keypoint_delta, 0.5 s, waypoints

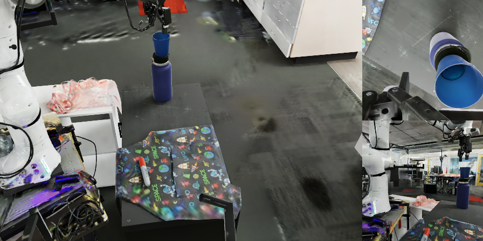R -96 590 1220, 0 100 -6, -61 4 79, 87. Camera 952, 0 66 75, 100 1 0

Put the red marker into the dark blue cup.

R436605352566460473490503371
